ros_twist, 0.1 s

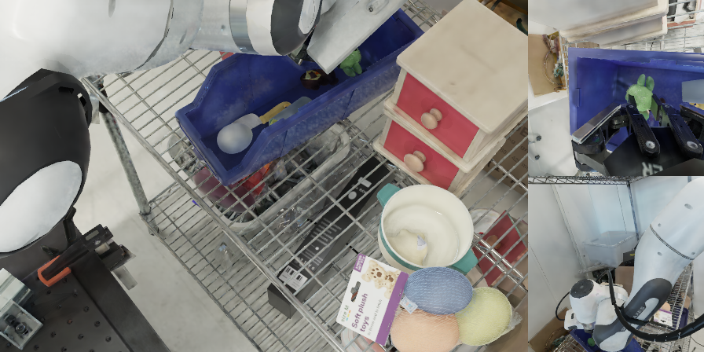R 786 156 101, 36 -11 -93, -93 -3 -36, 28. Camera 328 -250 885, 27 36 -89, 79 -61 0

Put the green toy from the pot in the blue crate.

twist: {linear: {x: 0.037, y: -0.012, z: -0.084}, angular: {x: -0.02, y: 0.04, z: -0.02}}
gripper: {position: 0.009}
